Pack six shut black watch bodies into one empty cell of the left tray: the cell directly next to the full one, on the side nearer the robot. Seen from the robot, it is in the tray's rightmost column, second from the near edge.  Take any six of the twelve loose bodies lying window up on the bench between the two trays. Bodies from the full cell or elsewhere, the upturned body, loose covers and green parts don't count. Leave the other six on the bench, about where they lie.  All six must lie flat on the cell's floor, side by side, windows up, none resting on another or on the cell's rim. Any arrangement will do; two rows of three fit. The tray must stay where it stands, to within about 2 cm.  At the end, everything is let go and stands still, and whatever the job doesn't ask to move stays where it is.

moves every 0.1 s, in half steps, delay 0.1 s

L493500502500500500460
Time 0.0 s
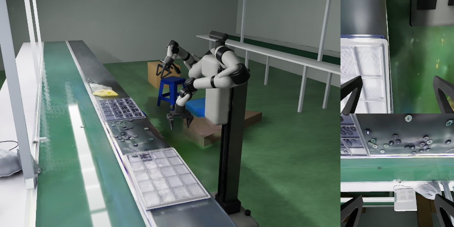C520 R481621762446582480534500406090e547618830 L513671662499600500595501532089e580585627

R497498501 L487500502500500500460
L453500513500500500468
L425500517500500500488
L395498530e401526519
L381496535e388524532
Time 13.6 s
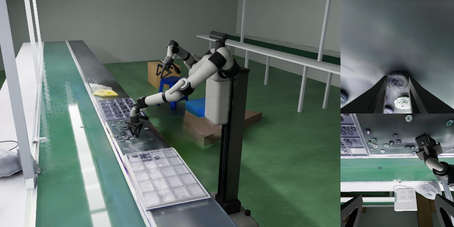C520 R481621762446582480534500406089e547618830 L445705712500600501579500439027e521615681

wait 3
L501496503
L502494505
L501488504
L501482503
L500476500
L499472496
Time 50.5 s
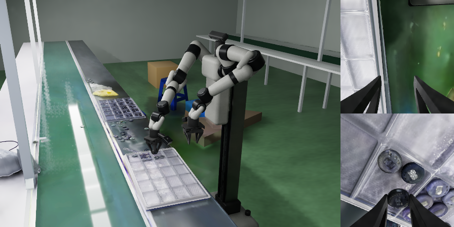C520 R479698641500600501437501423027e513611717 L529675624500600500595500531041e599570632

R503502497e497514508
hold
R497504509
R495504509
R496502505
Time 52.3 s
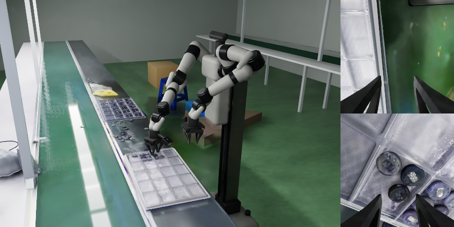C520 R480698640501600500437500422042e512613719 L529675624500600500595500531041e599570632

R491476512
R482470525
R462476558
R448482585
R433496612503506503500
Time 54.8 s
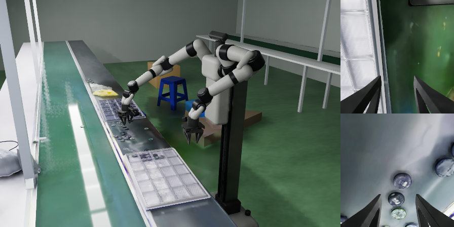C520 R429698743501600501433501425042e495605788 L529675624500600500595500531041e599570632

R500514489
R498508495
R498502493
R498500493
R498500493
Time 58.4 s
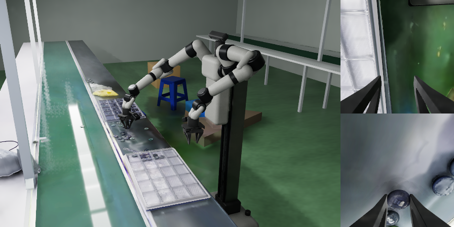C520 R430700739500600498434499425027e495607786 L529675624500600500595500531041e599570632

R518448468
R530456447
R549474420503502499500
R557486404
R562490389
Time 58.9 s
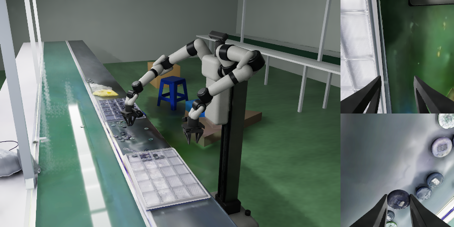C520 R439693725499600500431500427027e495604785 L529675624500600500595500531041e599570632

R565492385
R563490387
R564490389500500500500
R565490387
R565492387
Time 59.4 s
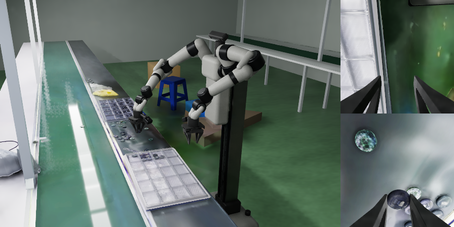C520 R455693697499600500431499428027e493608771 L529675624500600500595500531041e599570632

R567494388501498498500
R568496391
R569500393501500498500
R570498391
R572498390
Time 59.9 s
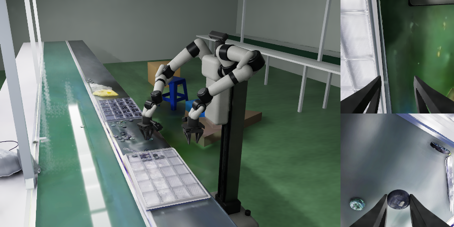C520 R470692669499600499430499428027e496612750 L529675624500600500595500531041e599570632

R572498390501500498500
R570502396
R566504401
R551508429
R538508450
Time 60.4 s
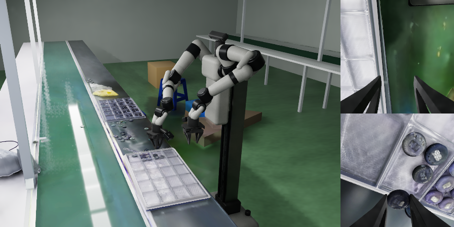C520 R485694646499600500430499429027e505615729 L529675624500600500595500531041e599570632

R518508475
R505510491
R501508498
R501506498
hold
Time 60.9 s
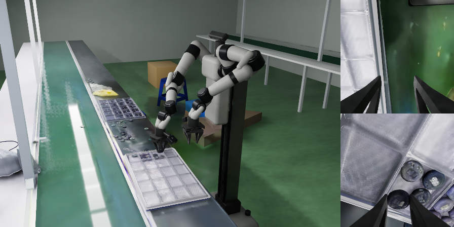C520 R487697643499600500430500429027e510616724 L529675624500600500595500531041e599570632

hold
R499496497
R499496497
hold
hold
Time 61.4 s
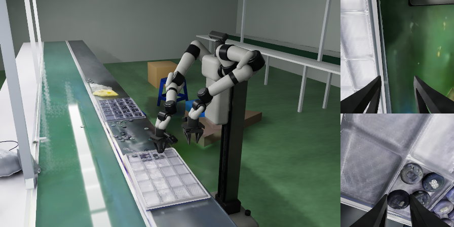C520 R488697643500600500430500428027e510616723 L529675624500600500595500531041e599570632

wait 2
R499504497
R500506494
R502504494
R506502496
hold
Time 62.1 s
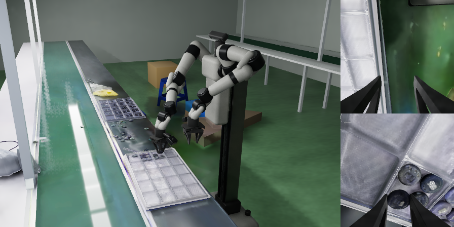C520 R487697642500600500430500428027e511615722 L529675624500600500595500531041e599570632

hold
hold
R500502500500502500517
R499502502500502500517
R500502500500502500511
hold
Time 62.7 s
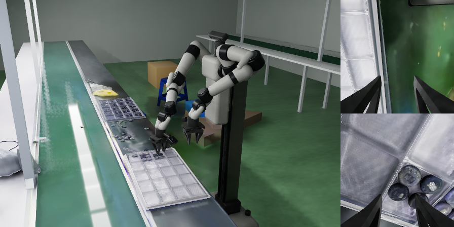C520 R487697642500600500430500428042e511615722 L529675624500600500595500531041e599570632

hold
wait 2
R499494502
R499486502
R492478510
R481474523
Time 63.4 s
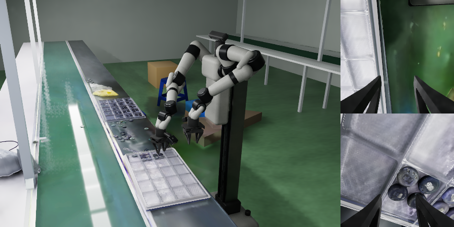C520 R488695641500600498430499429042e509615725 L529675624500600500595500531041e599570632

R459480555
R442486577504504499500
R423498600504506499500
R417504606504506499500
R416504608502506501500
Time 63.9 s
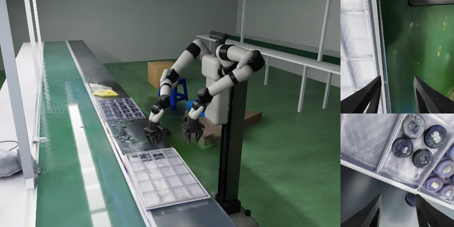C520 R475692658501600499428500431042e500614739 L529675624500600500595500531041e599570632

R420500601502506501500
R421500599
R419498598502504501500
R421496599
R424496598500504500500
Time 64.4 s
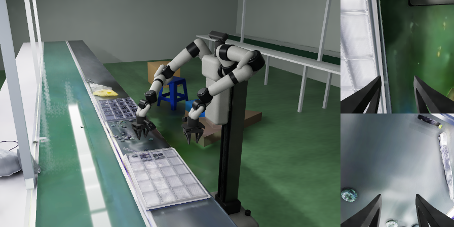C520 R456692682501600500425501434042e494611757 L529675624500600500595500531041e599570632

R424498598
R424498598500504500500
R424498598502506501500
R422500601502506501500
R428506593
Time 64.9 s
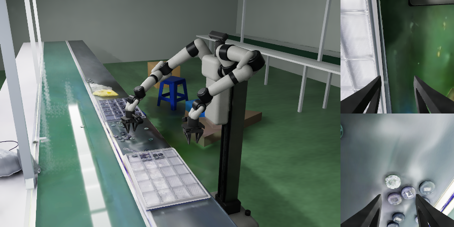C520 R437692705501600500423501436042e492609768 L529675624500600500595500531041e599570632

R434514589500504500500
R455522564
R475532544
R492532521
R500526500
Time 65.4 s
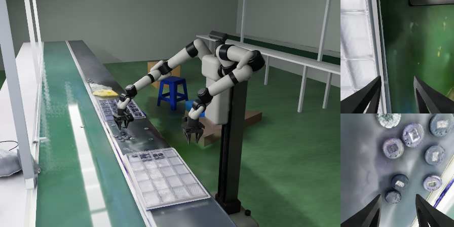C520 R425697721500600501421501439042e492610771 L529675624500600500595500531041e599570632

R503518491
R503512491
R503506497
R503504499
hold
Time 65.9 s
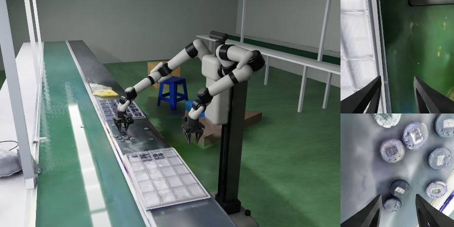C520 R425700720500600500421500438042e492611769 L529675624500600500595500531041e599570632

hold
hold
hold
hold
hold
hold
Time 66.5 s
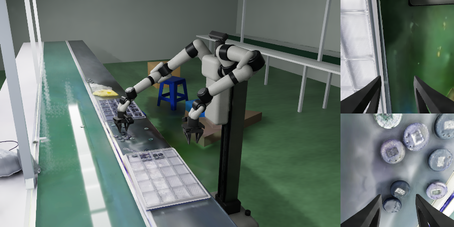C520 R425700720501600500422500438042e492612768 L529675624500600500595500531041e599570632

R500508500
R499516497
R501524498
R503526497
R503520497
R503514497
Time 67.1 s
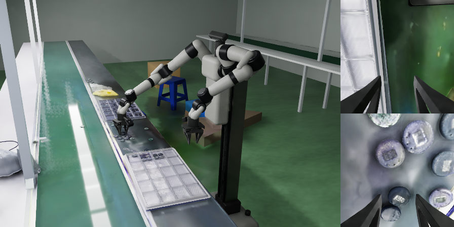C520 R425705720501600500422500438042e493613766 L529675624500600500595500531041e599570632

R501506496500500500478
R503506499500500500478
R504504499500500500489
R504504501500500500495
R503506503500500500495
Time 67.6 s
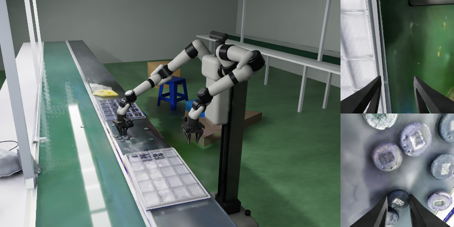C520 R424705719500600499422499438027e493614765 L529675624500600500595500531041e599570632

R504506501501500498494
R503504503501500498504
R503504503
R503504503
R503502503
R504502501
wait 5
R502504501
hold
hold
hold
R500498500
R501496498
R504488495
R504482495
R497470497
R489460502
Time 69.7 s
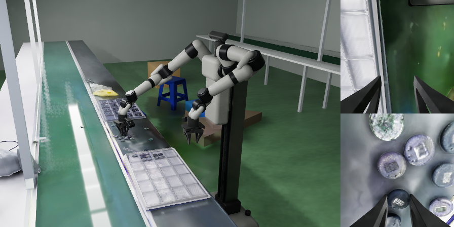C520 R428705717502600499422501437027e493613767 L529675624500600500595500531041e599570632

R486442497501504504500
R484424490500504506500
R502426465500502506500
R518438445502504507500
R540462419
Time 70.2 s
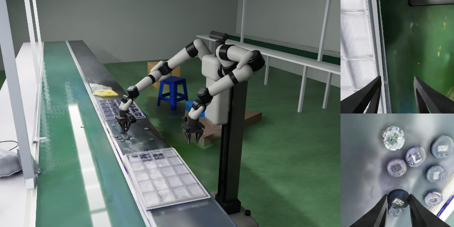C520 R432695713502600500421502439027e492610769 L529675624500600500595500531041e599570632

R551472402
R559474385
R560474383497502503500
R558476387
R562478389
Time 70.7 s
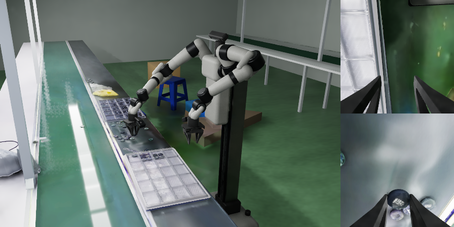C520 R449694689502600501420502440027e494611759 L529675624500600500595500531041e599570632

R565480387
R567482388499502504500
R563484391
R566484390
R562488395497502503500
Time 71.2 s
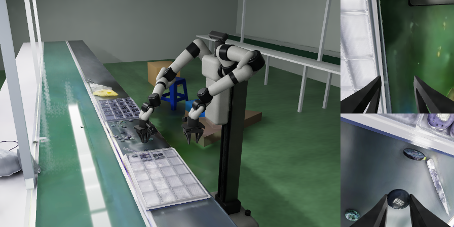C520 R467694663501600501419501441027e499614741 L529675624500600500595500531041e599570632

R561490399
R542496426
R526496446
R505496470
R492498486
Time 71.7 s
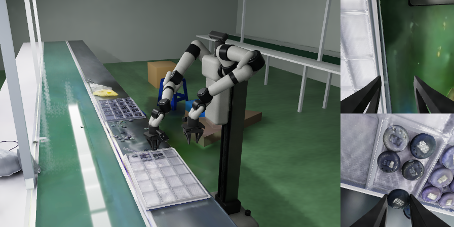C520 R479696648502600501419502441027e508615726 L529675624500600500595500531041e599570632

R488496491
R488492493
R489488490
R487486489
R488484491
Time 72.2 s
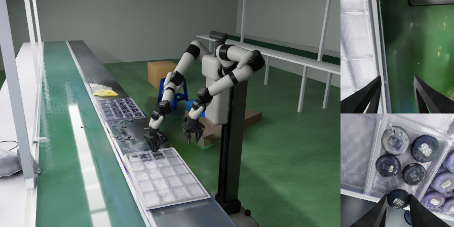C520 R479698648502600501419502441027e509616724 L529675624500600500595500531041e599570632

R488484491
R488486493
R489488496
R493490495
R495494496
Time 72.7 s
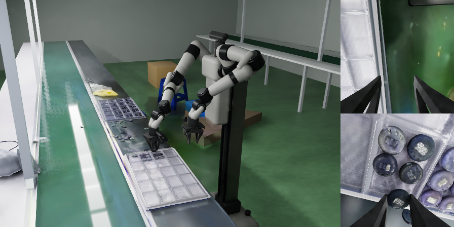C520 R478697648501600500419501442027e509615724 L529675624500600500595500531041e599570632

R497496497
R499496497
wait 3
R497504503
R497508503
R497510503
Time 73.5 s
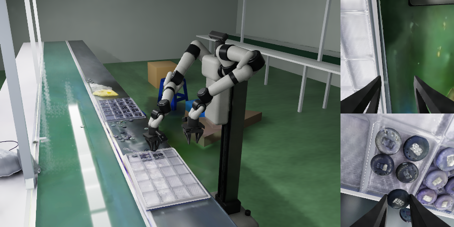C520 R477696647500600500419500442027e509615724 L529675624500600500595500531041e599570632

R500510500
R505506498
R508504496
R507504498
R507504498
R507504498
R504504499
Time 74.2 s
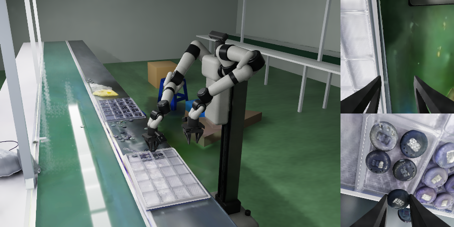C520 R477697648500600500419500442027e509615724 L529675624500600500595500531041e599570632

hold
hold
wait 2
R500500500500502500517
R500500500500502500517
R500500500500502500511
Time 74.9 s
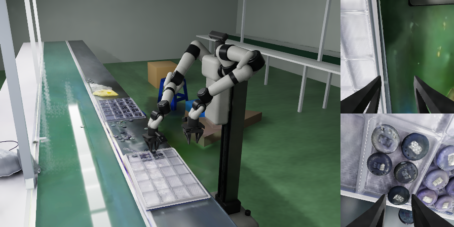C520 R477697647500600499419500442041e509615724 L529675624500600500595500531041e599570632

hold
hold
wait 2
R499494502
R500486500
R494476511
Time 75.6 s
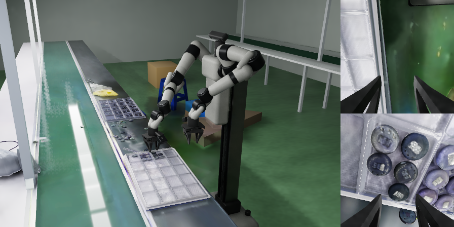C520 R478697646500600499418499443042e508615726 L529675624500600500595500531041e599570632

R484470526502498501500
R464478563504496501500
R450484590
R435496615504498501500
R429502623504496501500
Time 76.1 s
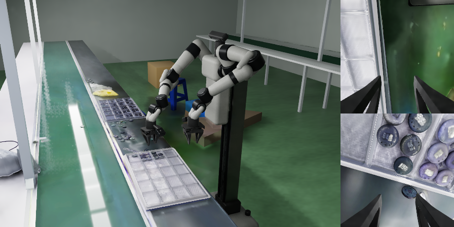C520 R471691660500600498420499440042e500614740 L529675624500600500595500531041e599570632

R431506624504492499500
R434502621504492501500
R438498618504494501500
R436498617502494501500
R434496616499494502500
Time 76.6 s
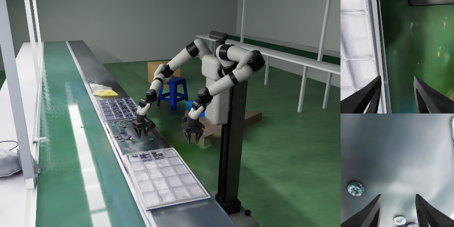C520 R457693688502600500425501434042e494611764 L529675624500600500595500531041e599570632

R434494616501494503500
R437496615502494501500
R438494611500494500500
R437494613499494502500
R437496620502496501500
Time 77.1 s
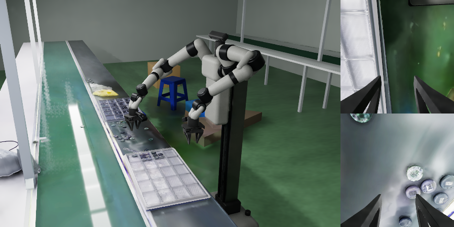C520 R441692715501600499429500429042e494606780 L529675624500600500595500531041e599570632

R439498620502496501500
R441498615502494501500
R447508609
R451518604502496501500
R468526576
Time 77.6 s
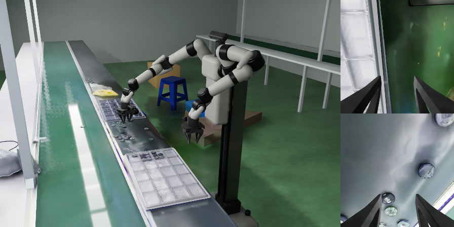C520 R426693742500600499432499426042e495604787 L529675624500600500595500531041e599570632

R481530551501496498500
R495530519
R501526496
R505520491
R503512492
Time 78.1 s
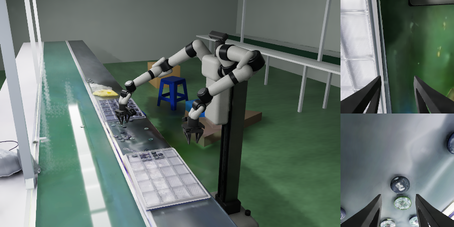C520 R423699749501600500433500426042e494607786 L529675624500600500595500531041e599570632

R500506500
hold
hold
hold
hold
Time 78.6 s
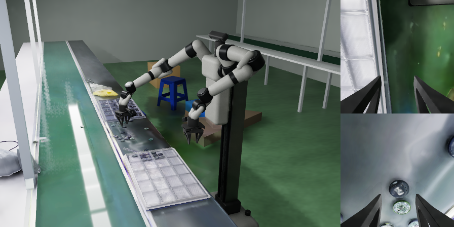C520 R423700749501600500433500426042e494608785 L529675624500600500595500531041e599570632

hold
hold
R500506500
R502516501
R504526501
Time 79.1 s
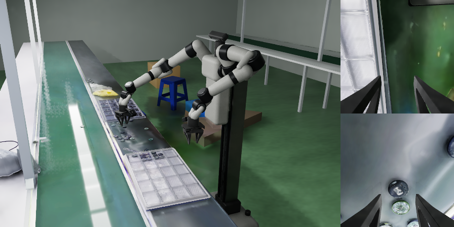C520 R423701749500600500433500425042e494609785 L529675624500600500595500531041e599570632

R506530500
R505522498
R501514496
R499506497500500500479
R503506499500500500479
